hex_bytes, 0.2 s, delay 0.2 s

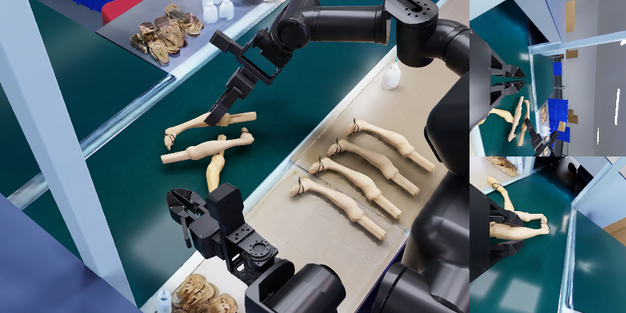R -67 957 919, -63 71 -31, 8 46 88, 32. L -118 806 571, -65 22 72, 75 3 67, 5. Camera 1025, -1 77 64, 100 1 0

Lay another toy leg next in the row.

80E7D67EF8078037F8FFF800800800800800800F33
